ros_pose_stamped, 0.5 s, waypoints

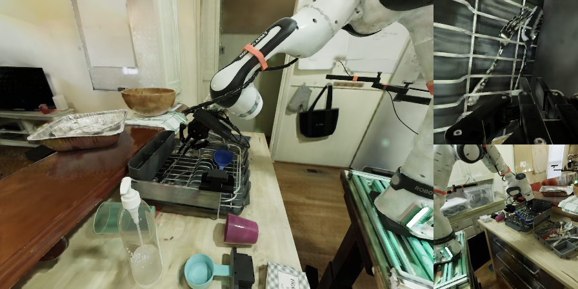R 725 138 152, 49 35 -80, 72 37 60, 11. Camera 385 610 458, 36 -82 -44, -91 -41 3
pose: {position: {x: 0.7247, y: 0.1380, z: 0.1525}, orientation: {x: 0.483, y: 0.816, z: 0.290, w: 0.127}}
gripper: {position: 0.0115}

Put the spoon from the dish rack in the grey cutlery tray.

pose: {position: {x: 0.7602, y: 0.1854, z: 0.1171}, orientation: {x: 0.524, y: 0.777, z: 0.328, w: 0.120}}
gripper: {position: 0.0120}
